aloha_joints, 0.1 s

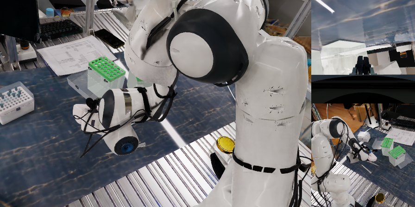R joints 34 25 -13 -141 -143 129 50, 551 97 60, 89 -21 -40, 29 94 15, 0. Camera -51 442 774, 49 -53 -69, -55 -80 23
[0.593, 0.435, -0.235, -2.462, -2.497, 2.251, 0.881, 0.00]

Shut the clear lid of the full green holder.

[0.603, 0.422, -0.227, -2.428, -2.436, 2.287, 0.825, 0.00]
